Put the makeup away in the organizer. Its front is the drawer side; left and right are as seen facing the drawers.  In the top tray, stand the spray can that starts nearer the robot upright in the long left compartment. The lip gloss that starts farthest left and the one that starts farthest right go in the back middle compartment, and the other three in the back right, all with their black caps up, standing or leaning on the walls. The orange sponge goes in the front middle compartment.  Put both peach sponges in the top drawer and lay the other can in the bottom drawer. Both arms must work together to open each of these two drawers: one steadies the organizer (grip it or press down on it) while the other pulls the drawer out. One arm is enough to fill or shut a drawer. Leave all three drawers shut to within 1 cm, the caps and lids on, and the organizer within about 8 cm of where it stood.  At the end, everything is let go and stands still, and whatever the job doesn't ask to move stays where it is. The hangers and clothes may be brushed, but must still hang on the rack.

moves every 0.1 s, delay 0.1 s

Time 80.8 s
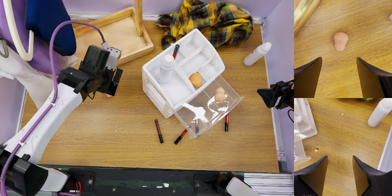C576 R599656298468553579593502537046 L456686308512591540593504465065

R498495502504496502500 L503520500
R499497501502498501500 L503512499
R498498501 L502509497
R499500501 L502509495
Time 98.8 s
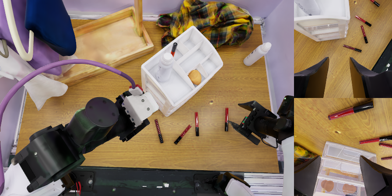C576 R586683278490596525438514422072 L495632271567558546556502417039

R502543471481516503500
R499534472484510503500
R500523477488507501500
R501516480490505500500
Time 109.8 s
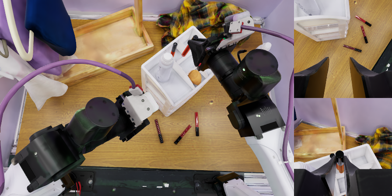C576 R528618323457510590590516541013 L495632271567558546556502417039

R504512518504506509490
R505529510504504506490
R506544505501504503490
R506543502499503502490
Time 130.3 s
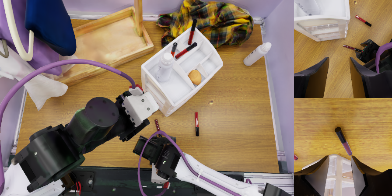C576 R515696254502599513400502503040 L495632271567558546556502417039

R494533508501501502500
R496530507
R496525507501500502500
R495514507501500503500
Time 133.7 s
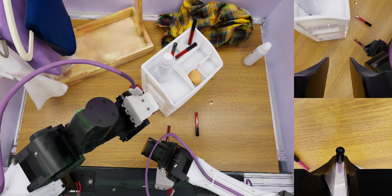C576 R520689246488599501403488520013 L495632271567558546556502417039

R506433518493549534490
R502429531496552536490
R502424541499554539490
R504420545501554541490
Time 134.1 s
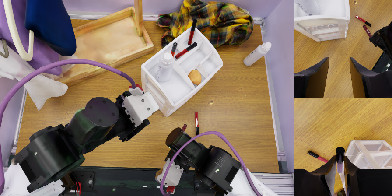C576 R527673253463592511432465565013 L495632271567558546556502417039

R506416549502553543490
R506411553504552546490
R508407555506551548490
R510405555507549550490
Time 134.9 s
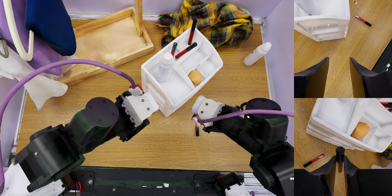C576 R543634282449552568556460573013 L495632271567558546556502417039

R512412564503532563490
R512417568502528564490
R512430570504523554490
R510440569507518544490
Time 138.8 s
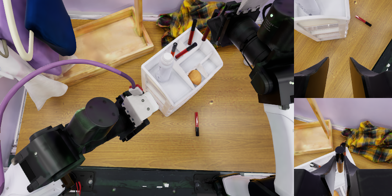C576 R537610333467532589594506533013 L495632271567558546556502417039

R475509528500505489490
R486519519502505493490
R493526513502504496490
R499543505500504497490
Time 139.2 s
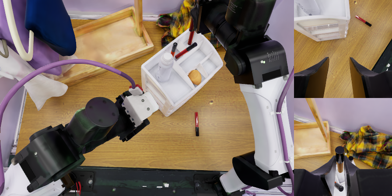C576 R529616340470535589595499532013 L495632271567558546556502417039

R501546501501503498490
R502536497503502499490
R501524497505502500490
R501511498506502500490
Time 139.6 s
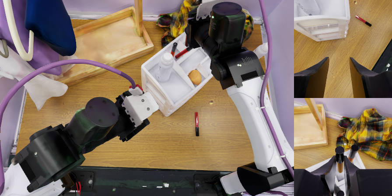C576 R529635339473543586595499531013 L495632271567558546556502417039

R501506498505501500490
R501500498504501499490
R501496498504501499490
R501494498504501499514
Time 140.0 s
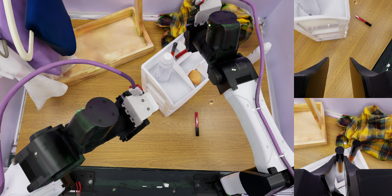C576 R529638339473542587595498531013 L495632271567558546556502417039

R501495497503501499508
R501496497503501499507
R501498496
R501498497
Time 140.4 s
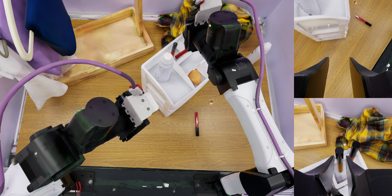C576 R529637339473540588595498530021 L495632271567558546556502417039

R501499498
hold
R501503500
R500504500
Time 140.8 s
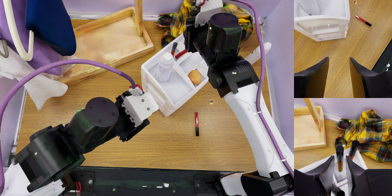C576 R530636339474538589595497530021 L495632271567558546556502417039

R500502500
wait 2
R502499494498500500500
R504498487497500499500
R509481474501497493500
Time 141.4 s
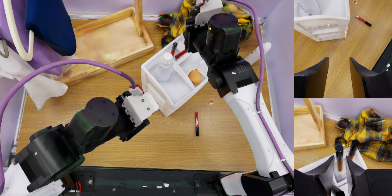C576 R530636338474539588595496530021 L495632271567558546556502417039

R512466463505495488500
R513456454509491481507
R513455451511488476507
R517482450505485465511
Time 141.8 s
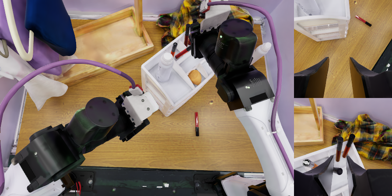C576 R532621326472532591592482535027 L495632271567558546556502417039

R521512451498484455506
R524545449490481447512
R525565447484478442509
R527575445480474441515
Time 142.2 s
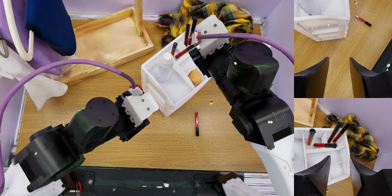C576 R537623310472543586570448549041 L495632271567558546556502417039

R527574444479471442509
R526573445478467444513
R525572446477464446508
R523572447475461450506
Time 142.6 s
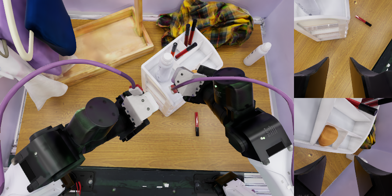C576 R543642294479571568519435574056 L495632271567558546556502417039

R521572448474459453500
R518572448473456456500
R516571448472454459500
R514572451472454464500
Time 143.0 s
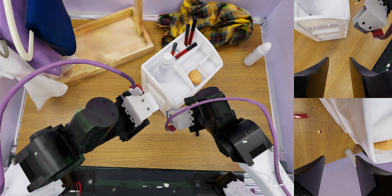C576 R548663280490590542463457583057 L495632271567558546556502417039

R512573453473455468500
R512572460476464476500
R512570466479474482500
R511554476484485488500
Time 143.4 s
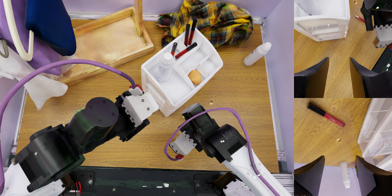C576 R552684268504598520427489568057 L495632271567558546556502417039

R509541482487492491500
R505524488491495495500
R504514490493497496500
R504510490493498497500
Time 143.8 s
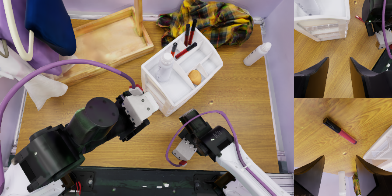C576 R553692266507599515423496563057 L495632271567558546556502417039

R505508489493499497500
R506508488492500496500
R507508487492500496500
R506508488492500496500
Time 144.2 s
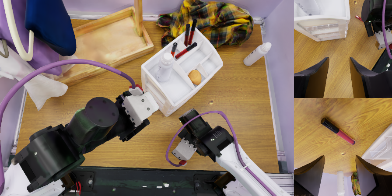C576 R552692266507599515422496563057 L495632271567558546556502417039

R506506490494500497500
R505504492495500498500
R503502494
R501500497
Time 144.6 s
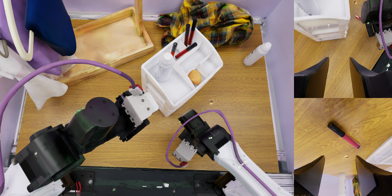C576 R554694264509599510422501562057 L495632271567558546556502417039

hold
hold
hold
R499499502
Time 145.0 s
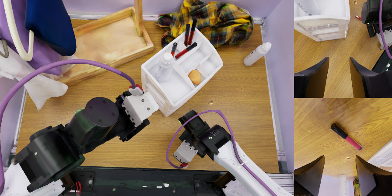C576 R554694263510599509422502562057 L495632271567558546556502417039

R499499502
R499499502
R499499502
R499499502
R499499502
R499499502
R495505507504501502500
R491510511506502504500
R493522509504502503500
R498532503502502501500
R501532500500502500500
R502527499500502500500
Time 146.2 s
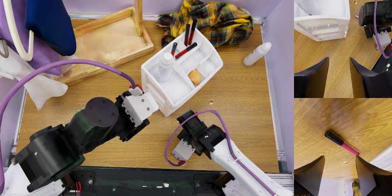C576 R553702264510599509422502562057 L495632271567558546556502417039

R500517502502502501500
R499513502502502501500
R500511501
R502510500
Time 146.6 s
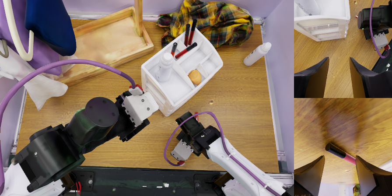C576 R553706264509599509422502562057 L495632271567558546556502417039

R503507499
R502505499
R501503499
R502503499
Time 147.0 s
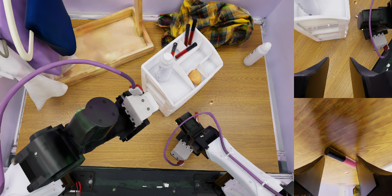C576 R553707264509599510422501562057 L495632271567558546556502417039

R502503498
R503503498
R502502498
hold
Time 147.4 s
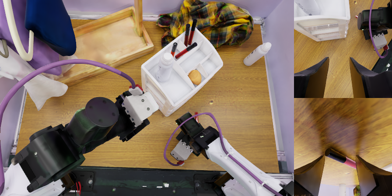C576 R553708264509599510422501563057 L495632271567558546556502417039

hold
R502499499
R502498499
R502498499499500499460
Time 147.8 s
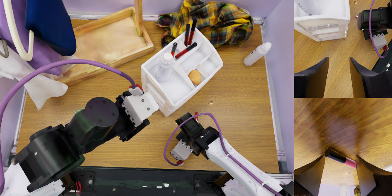C576 R553708264509599510423500564057 L495632271567558546556502417039

R502498499499500499460
R502498499499500499460
R502498499499500499481
R502498499499500499487
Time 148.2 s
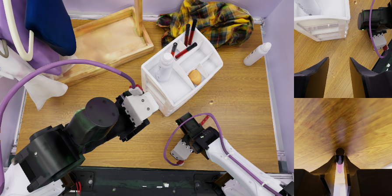C576 R553708264509599510423500564013 L495632271567558546556502417039

R502498499499500499487
R501498499499500499487
R505492494497501498490
R508486489494501496490
R505467494499508502490
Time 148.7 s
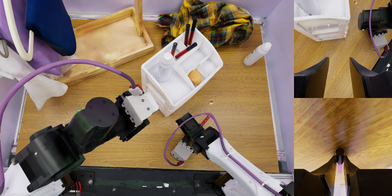C576 R555707262511599506423505564013 L495632271567558546556502417039

R499449504506515509490
R496436515515527519490
R497432519520536526490
R501436519521542531490
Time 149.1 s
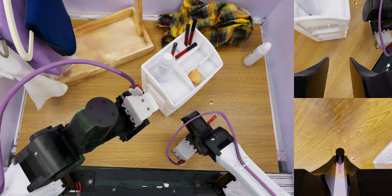C576 R555691265501598517438487577013 L495632271567558546556502417039

R501439520521544534490
R497437525522544538490
R493433531523544541490
R490427537524542545490
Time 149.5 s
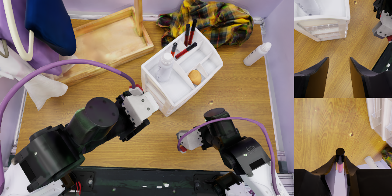C576 R558674268485591540484458589013 L495632271567558546556502417039

R487420542525541548490
R486414545525539551490
R484408546526536554490
R484403547525533557490
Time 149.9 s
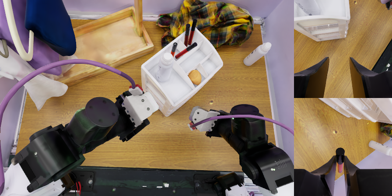C576 R558655277475572565539446575013 L495632271567558546556502417039

R483400548525530559490
R481398550522526562490
R479399552520523564490
R479408557516518564490
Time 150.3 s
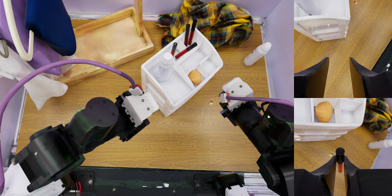C576 R556632288470544584583469546013 L495632271567558546556502417039

R479415561514515562490
R481432563513510550490
R483443563512507538490
R484457550512503524490
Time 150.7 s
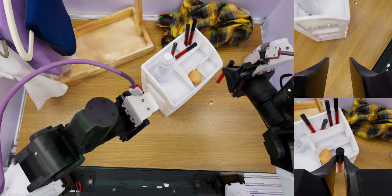C576 R552623307468530590595512529013 L495632271567558546556502417039

R486461537513500515490
R490461521514499509490
R492459513515499506490
R494459509515499504490
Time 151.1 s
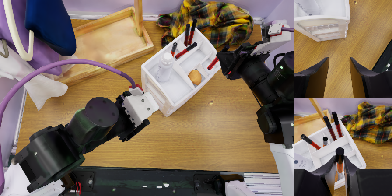C576 R550623314468528590594522526013 L495632271567558546556502417039

R494461508515499503490
R496463508514499502490
R496464508514499502490
R497466507513499502490
